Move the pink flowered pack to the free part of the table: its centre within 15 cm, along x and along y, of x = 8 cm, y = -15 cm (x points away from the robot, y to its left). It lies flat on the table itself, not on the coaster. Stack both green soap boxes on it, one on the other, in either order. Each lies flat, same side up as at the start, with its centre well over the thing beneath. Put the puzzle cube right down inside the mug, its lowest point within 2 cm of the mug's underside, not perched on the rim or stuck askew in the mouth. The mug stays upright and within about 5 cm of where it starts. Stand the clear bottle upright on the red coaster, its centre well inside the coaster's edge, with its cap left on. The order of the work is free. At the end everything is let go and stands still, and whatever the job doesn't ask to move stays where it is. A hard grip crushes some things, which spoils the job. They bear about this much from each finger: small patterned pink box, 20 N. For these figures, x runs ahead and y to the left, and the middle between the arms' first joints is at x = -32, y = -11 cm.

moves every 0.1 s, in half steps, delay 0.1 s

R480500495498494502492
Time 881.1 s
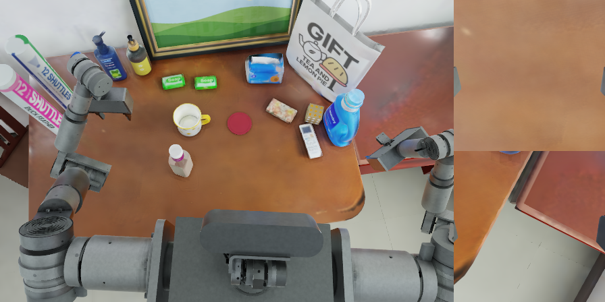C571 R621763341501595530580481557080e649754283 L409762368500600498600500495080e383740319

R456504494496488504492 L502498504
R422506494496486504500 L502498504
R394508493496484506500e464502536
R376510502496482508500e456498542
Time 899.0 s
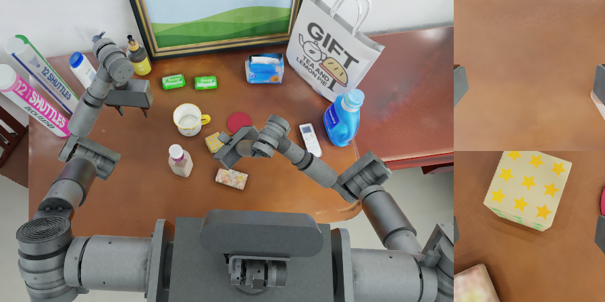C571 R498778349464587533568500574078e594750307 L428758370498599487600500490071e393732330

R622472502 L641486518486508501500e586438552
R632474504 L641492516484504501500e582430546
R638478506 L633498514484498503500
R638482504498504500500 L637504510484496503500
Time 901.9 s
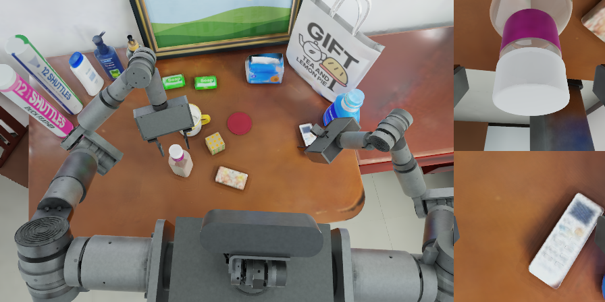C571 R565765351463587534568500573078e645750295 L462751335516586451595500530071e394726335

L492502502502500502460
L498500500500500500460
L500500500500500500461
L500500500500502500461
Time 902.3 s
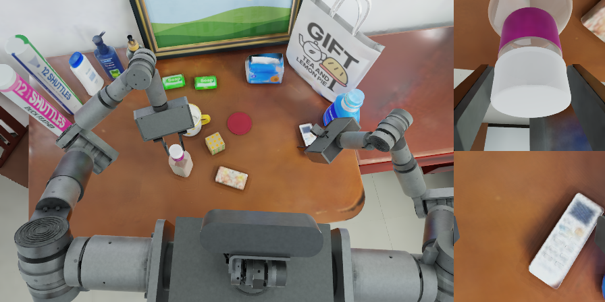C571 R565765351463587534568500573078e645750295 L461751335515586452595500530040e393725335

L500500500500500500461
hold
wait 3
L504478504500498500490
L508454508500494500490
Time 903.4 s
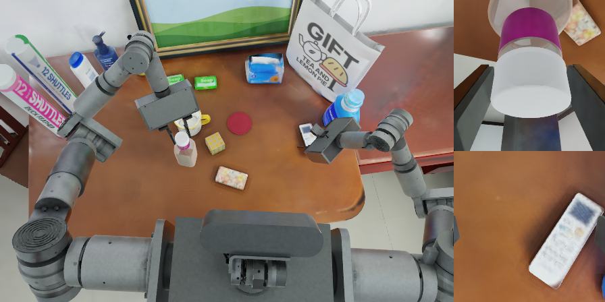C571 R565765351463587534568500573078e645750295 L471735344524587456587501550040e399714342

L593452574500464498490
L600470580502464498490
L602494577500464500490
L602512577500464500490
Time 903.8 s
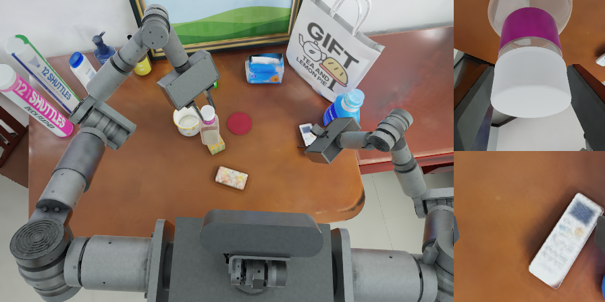C571 R565765351463587534568500573078e645750295 L491729361536587465569501573040e411706346

L585528568500466500490e564504497
L573540559500468500490e554514494
L554538538498476498490
L531532523498484500490
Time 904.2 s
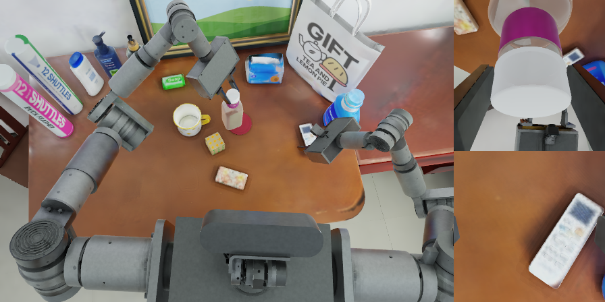C571 R565765351463587534568500573078e645750295 L505735374543587474551500586039e421705346

L514518509500492500490
L506504500
hold
hold
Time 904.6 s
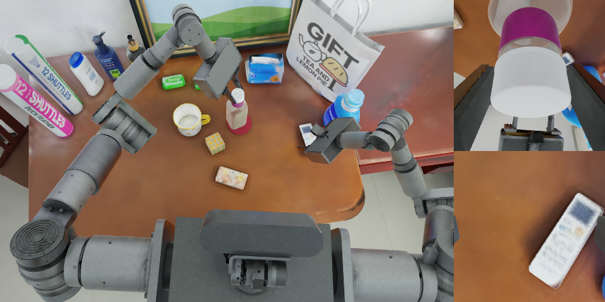C571 R565765351463587534568500573078e645750295 L508738376544587476546501589039e423707345

hold
L508514508500496500490
L515528517500490500490
L515540515500488500490
L513546511500490500490
L506540504
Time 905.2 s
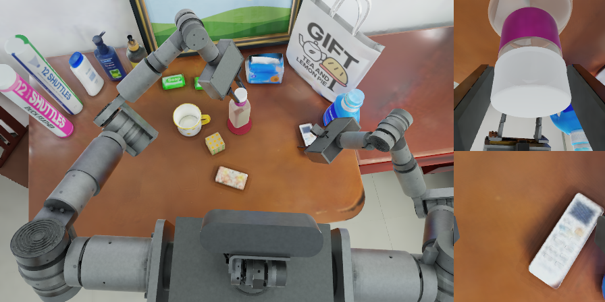C571 R565765351463587534568500573078e645750295 L511744379546587480540500592039e423709344

L502530498
L500520498
L500514500e488496503
L500508500e486492505
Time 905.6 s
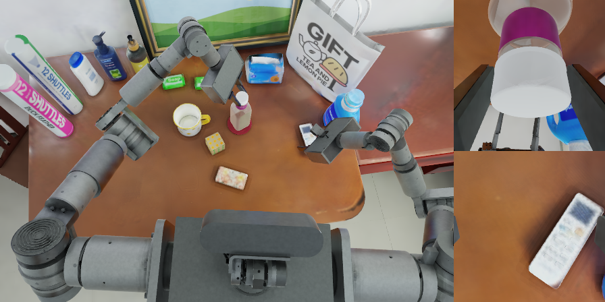C571 R565765351463587534568500573078e645750295 L512750379546586480539500592039e423712343

L494504502
L498502502500500500531
L498500500500500500531
L498500500500500500523
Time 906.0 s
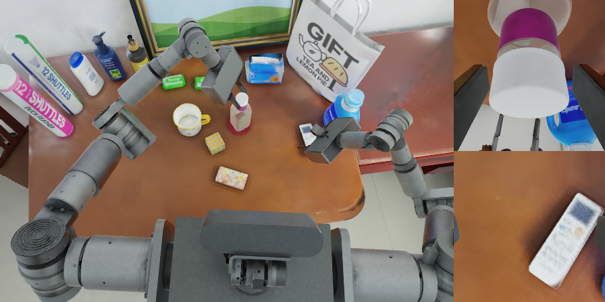C571 R565765351463587534568500573078e645750295 L512750379546586480539501592058e422712344

hold
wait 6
L488478505
L478458509
L464442512502512502500
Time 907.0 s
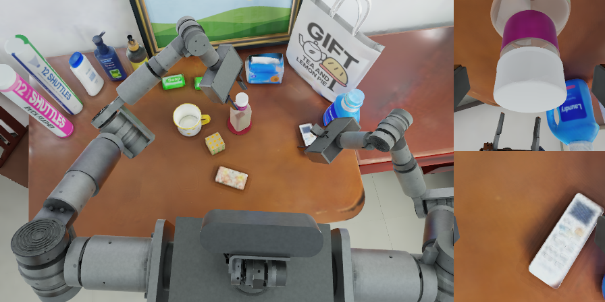C571 R565765351463587534568500573078e645750295 L509747380546586480539501592070e421708345

L454436510502524504500
L450454504504540508500
L448476492506556510500
L455494484508560508500
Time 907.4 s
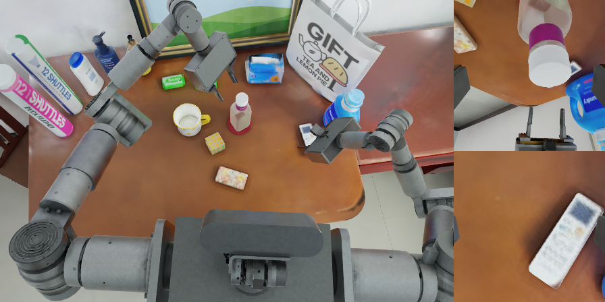C571 R565765351463587534568500573078e645750295 L498738379534589470566500575070e421698348

L457504480510560508500
L461514478510560508500
L465520478512562507500e522506497
L471526475514562507500e518522493
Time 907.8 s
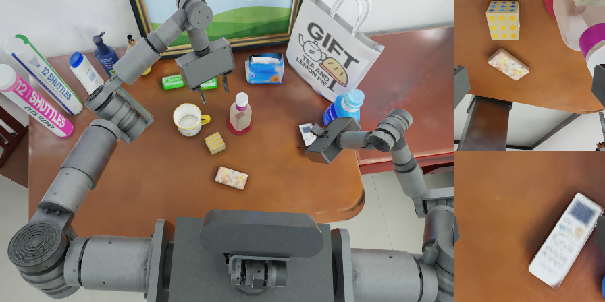C571 R565765351463587534568500573078e645750295 L490740376516593466591500542070e424694349

L481530471512562503500
L483536473514562501500
L487540475514562501500
L491546472514562499500e503558486
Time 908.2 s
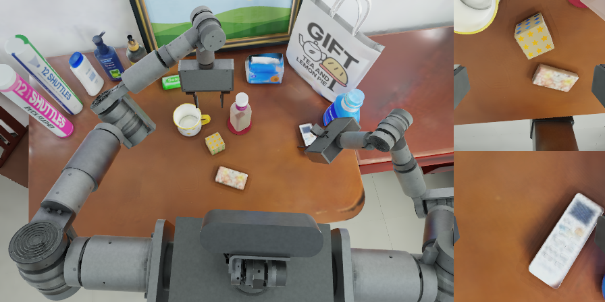C571 R565765351463587534568500573078e645750295 L486746370500596473600499495070e425699348

L497548472516560497500e503568480
L511552469514560493500
L513556469514562493500
L513562471514562491500e493568474
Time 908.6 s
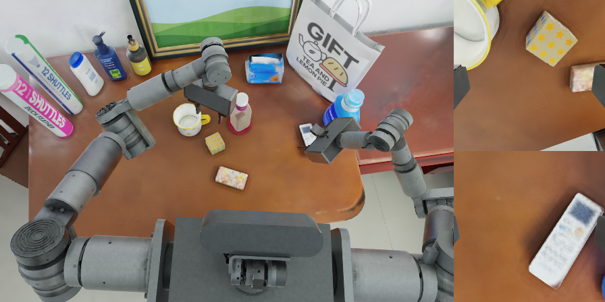C571 R565765351463587534568500573078e645750295 L486757364493599489584500445070e424712344

L517566471512560489500e494580466
L521570469508552490500
L515572473506548492500
L503560482504532494500e492562464
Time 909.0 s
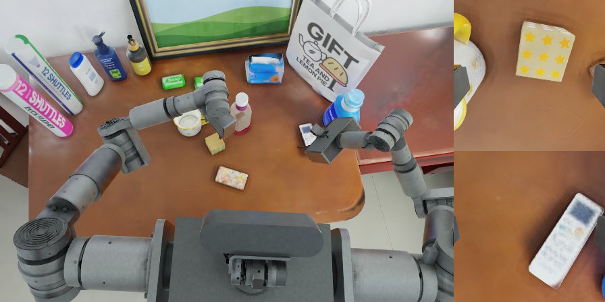C571 R565765351463587534568500573078e645750295 L490771359498600499554500416070e422724338

L497548488502520496500e502566458
L505528486498510496500
L502510494
hold
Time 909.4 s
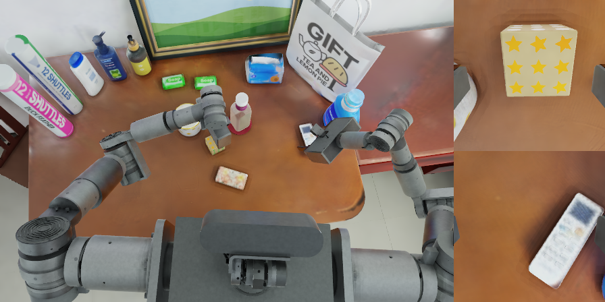C571 R565765351463587534568500573078e645750295 L490778358500600499546500411070e421732334

hold
L502516494500496502500
L501534488500494502500
L501540488e514546463
L500542492e518550459
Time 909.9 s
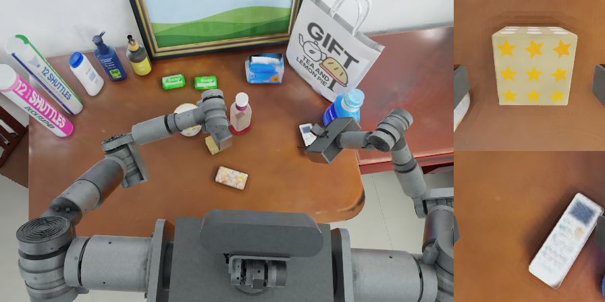C571 R565765351463587534568500573078e645750295 L490782358499600501548501412070e422735331

L506532490
L502518496
L500510498e513520481
L500506498e517522477
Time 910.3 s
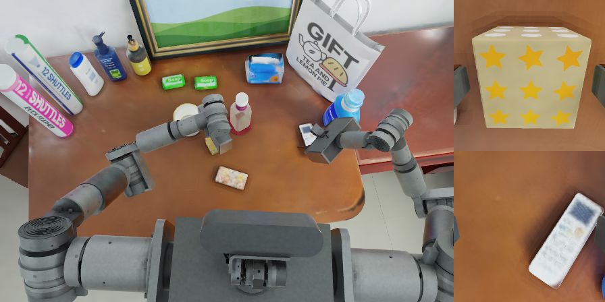C571 R565765351463587534568500573078e645750295 L490787357499600500548501412070e423740327

L506504494498500498460
L502502498500500500460
L500500500500500500460
L500500500500500500460
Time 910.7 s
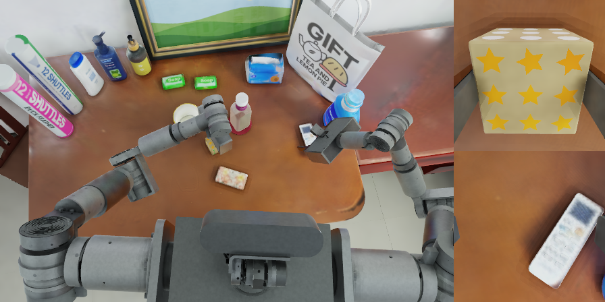C571 R565765351463587534568500573078e645750295 L490787356500600500548500412052e425742324

L500500500500500500460
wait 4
L498478502
L496456502
L484422509
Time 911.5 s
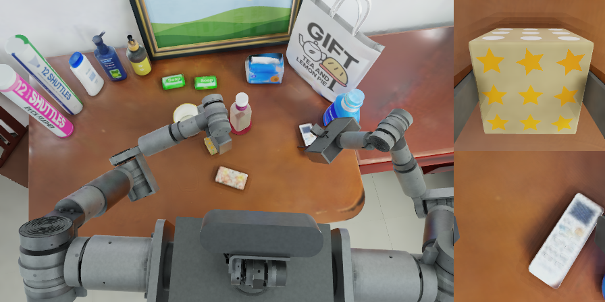C571 R565765351463587534568500573078e645750295 L489784356499600499548500412052e426740326

L471396513500498500490
L469398521
L473408523
L454432544502502498490
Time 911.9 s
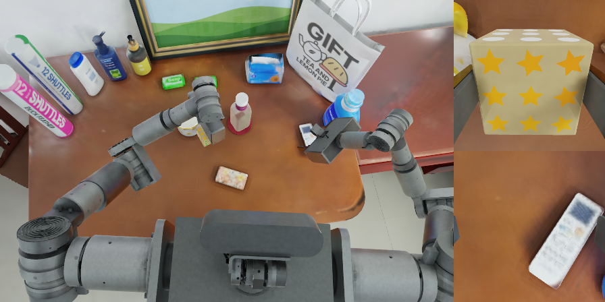C571 R565765351463587534568500573078e645750295 L483764359498600499549499413052e424733332

L439452565502504498490e434444545
L425472573e420446542
L419484578502500502490
L442500555
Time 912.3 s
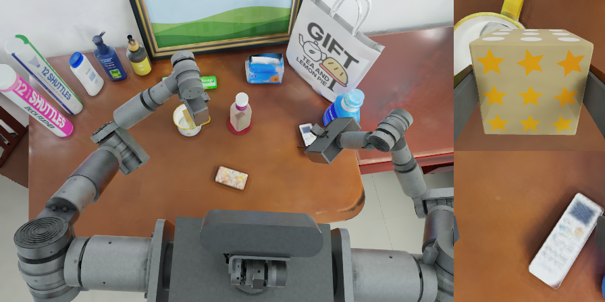C571 R565765351463587534568500573078e645750295 L470757372500600499546499411052e415725338

L462512536
L481528515
L492538504
L498526500
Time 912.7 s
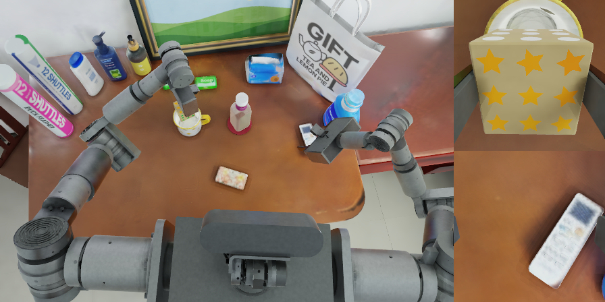C571 R565765351463587534568500573078e645750295 L465762377500600499546499411052e409724339

L498508498
hold
hold
L504508500
L506514498
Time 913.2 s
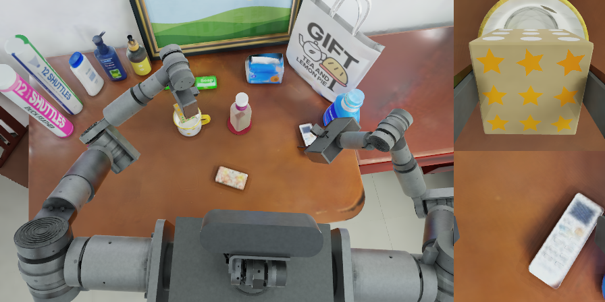C571 R565765351463587534568500573078e645750295 L465763377500600499547499412052e409725338

L504510498
L502510500
L500516500
L500520498
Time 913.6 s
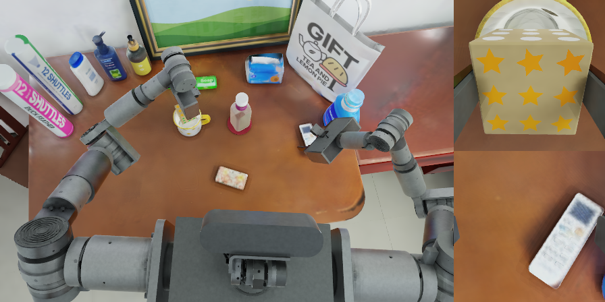C571 R565765351463587534568500573078e645750295 L466766377500600499547499412052e409726337

L500516498
L500516498
L500518500
L498520500
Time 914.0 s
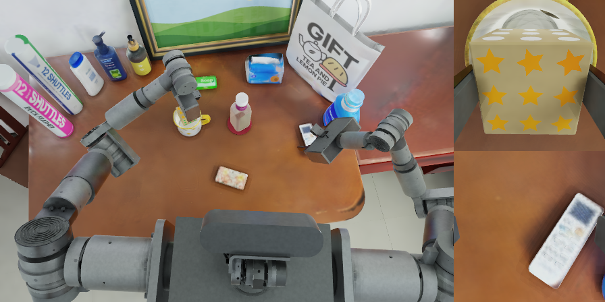C571 R565765351463587534568500573078e645750295 L466769377500600499547499411052e409728336

L498516500
L498516498
L500520498
L500520500
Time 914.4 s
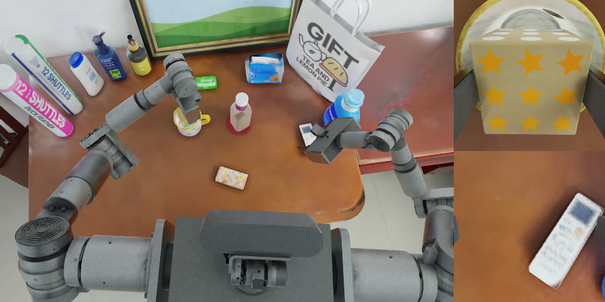C571 R565765351463587534568500573078e645750295 L466773377500600499547499412052e408730335

L500516500
L498516500
L498518498e501518488
L500520498e503518488
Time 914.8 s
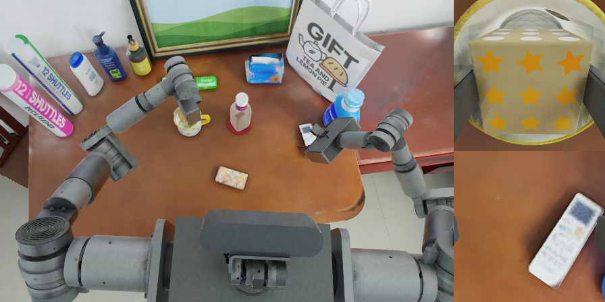C571 R565765351463587534568500573078e645750295 L466777377500600500546500411052e408731334

L504516498
L500516498
L500518500
L498520500
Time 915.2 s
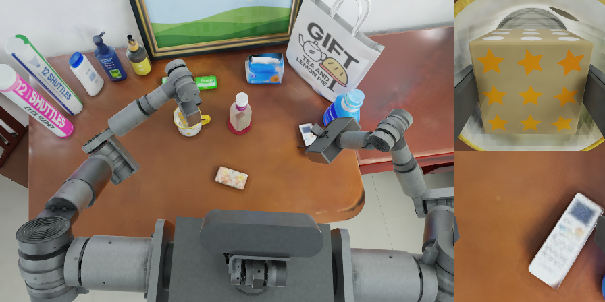C571 R565765351463587534568500573078e645750295 L466780377500600499547499412052e408733333

L498516498
L500516498
L500518500
L498520500
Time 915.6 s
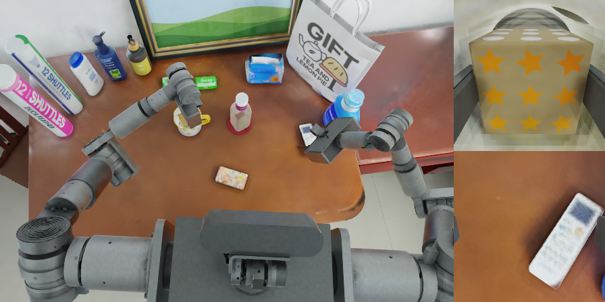C571 R565765351463587534568500573078e645750295 L466784377500600499547499412052e408735331

L498516500e503516488
L498508498502500500514e506514490
L504502496
L502500498500500500496
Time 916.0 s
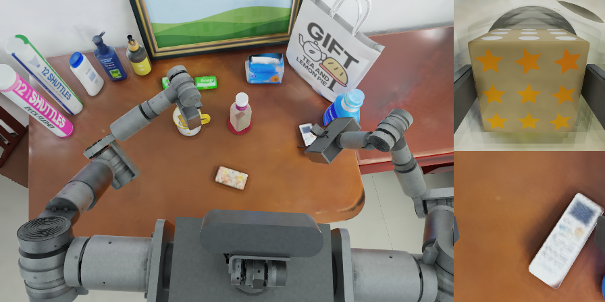C571 R565765351463587534568500573078e645750295 L466786377500600500546500411059e408737330

L500500500500500500495
hold
hold
hold
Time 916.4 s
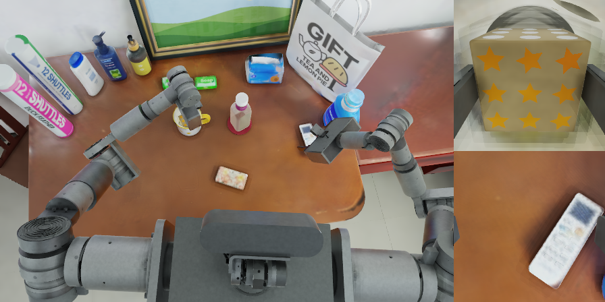C571 R565765351463587534568500573078e645750295 L466786377500600500546500411054e408736330

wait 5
L500480500
L500460500
L502446502
L502440502
L502444510502502498500
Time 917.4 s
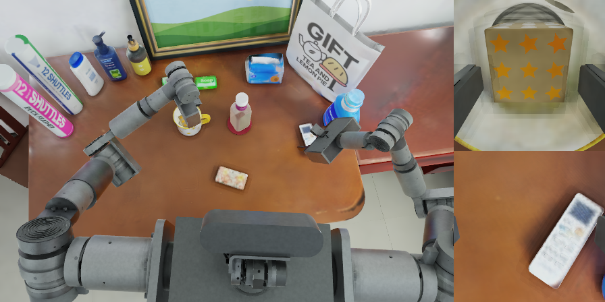C571 R565765351463587534568500573078e645750295 L465776376499600500546500411054e409733333

L505448518502504496500
L508460550504512492512
L514468579505518488512
L515486599507520484500
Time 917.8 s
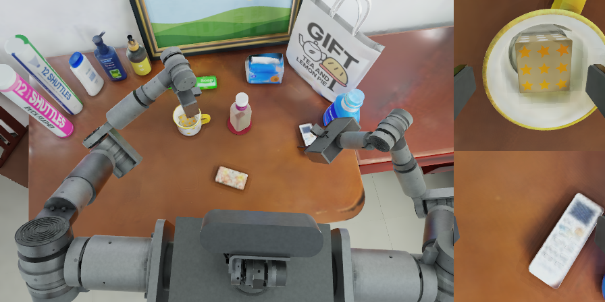C571 R565765351463587534568500573078e645750295 L467769383504600501540499408064e410728336

L519502611509524480500
L523532605507524478500
L526558595505524476500
L526564577501520480500
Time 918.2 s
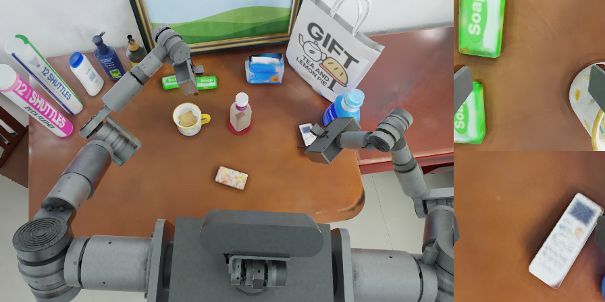C571 R565765351463587534568500573078e645750295 L472773405521598505521500402066e411719341

L525560571501516484500
L520544551502510490500
L520526533500506492500
L513510517
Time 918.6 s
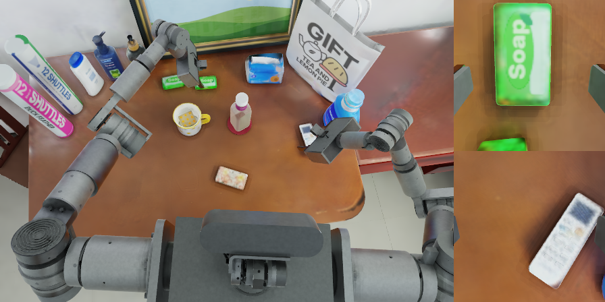C571 R565765351463587534568500573078e645750295 L477785418533594503509500400066e418713344

L504498504
hold
hold
hold
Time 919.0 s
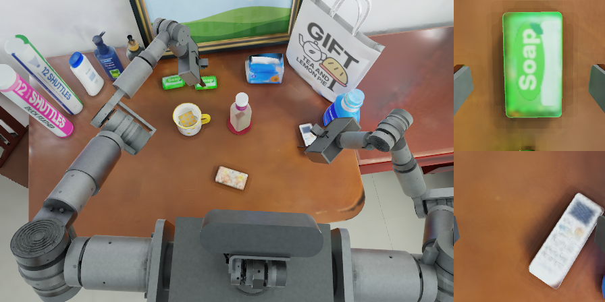C571 R565765351463587534568500573078e645750295 L478785420534594503509500400066e421710344

hold
L502518498500498500500
L504538496500494500500
L508542496
L510540498
L510526498
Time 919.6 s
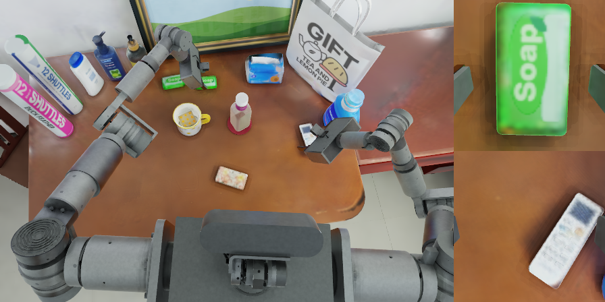C571 R565765351463587534568500573078e645750295 L479793420534594503512499401066e423712344

L508514498
L504508500
L502506500
L502502500500500500460
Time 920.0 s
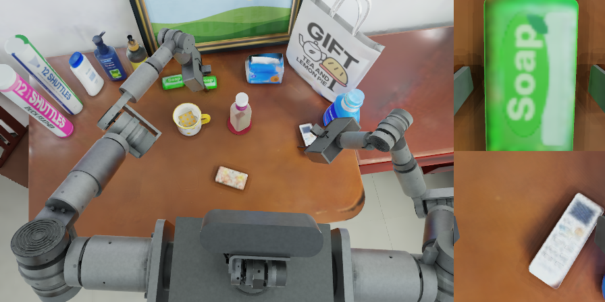C571 R565765351463587534568500573078e645750295 L480795419534594503512499401066e425711344

L502500500500500500460e500490504
L500500500500500500460
L496500502500500502461
L498500502500500500461
